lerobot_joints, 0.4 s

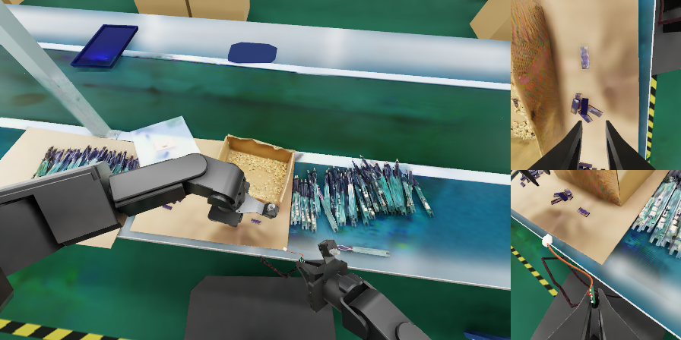R joints 28 26 32 -109 -23 -3 24, 287 -83 45, 53 53 -66, 48 -83 -29, 6. L joints 36 -28 -74 95 34 -40 -79, 404 83 72, 2 -1 -100, -97 26 -2, 23. Torso joints 27. Base. Camera 218 27 620, 49 0 -87, 2 -100 0
{"right_j1.pos": 27.8, "right_j2.pos": 25.7, "right_j3.pos": 31.7, "right_j4.pos": -108.6, "right_j5.pos": -23.3, "right_j6.pos": -2.5, "right_j7.pos": 23.9, "right_grip.pos": 6, "left_j1.pos": 36.2, "left_j2.pos": -27.9, "left_j3.pos": -74.2, "left_j4.pos": 95.5, "left_j5.pos": 34.5, "left_j6.pos": -40.1, "left_j7.pos": -78.8, "left_grip.pos": 23, "t1.pos": 27.2, "forward.pos": 0.0, "left.pos": 0.0, "turn_left.pos": 0.0}

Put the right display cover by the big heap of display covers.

{"right_j1.pos": 27.8, "right_j2.pos": 25.7, "right_j3.pos": 31.7, "right_j4.pos": -108.6, "right_j5.pos": -23.3, "right_j6.pos": -2.5, "right_j7.pos": 23.9, "right_grip.pos": 0, "left_j1.pos": 37.2, "left_j2.pos": -21.4, "left_j3.pos": -77.6, "left_j4.pos": 92.6, "left_j5.pos": 34.8, "left_j6.pos": -36.2, "left_j7.pos": -79.7, "left_grip.pos": 23, "t1.pos": 27.2, "forward.pos": -0.1, "left.pos": 0.0, "turn_left.pos": 0.0}
